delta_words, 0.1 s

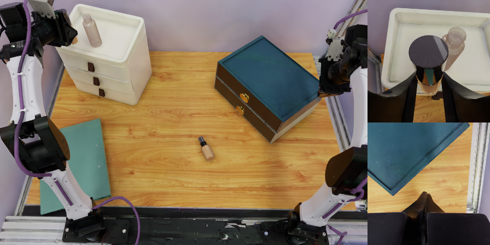R 408 693 511, 4 88 48, 100 0 -8, 0. L -359 621 700, 30 31 90, 95 -7 -30, 31. Camera 960, 0 86 51, 100 0 0

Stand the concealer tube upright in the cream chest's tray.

R right 0 tipaway 0 L left 19 up 5 away 50 tipaway 6 cw 1 tipleft 2 close 6
